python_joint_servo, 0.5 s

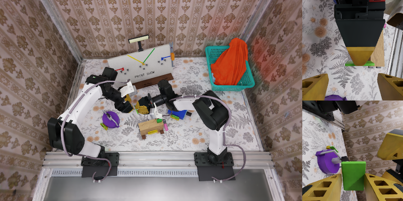R joints 38 112 58 32 -69 -95, 234 96 154, -35 93 -14, 21 22 95, 27. L joints -19 83 73 -68 35 47, 242 133 191, -1 -59 -80, -92 -31 25, 61. Camera -165 4 949, 49 2 -87, 0 -100 -3
right.servo_j([0.670, 1.963, 1.017, 0.558, -1.209, -1.662])
right.gripper.move(0.027)
left.servo_j([-0.335, 1.455, 1.268, -1.184, 0.609, 0.821])
left.gripper.move(0.061)

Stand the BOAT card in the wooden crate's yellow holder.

right.servo_j([0.670, 1.963, 1.017, 0.559, -1.209, -1.657])
right.gripper.move(0.016)
left.servo_j([-0.350, 1.442, 1.232, -1.181, 0.617, 0.804])
left.gripper.move(0.062)
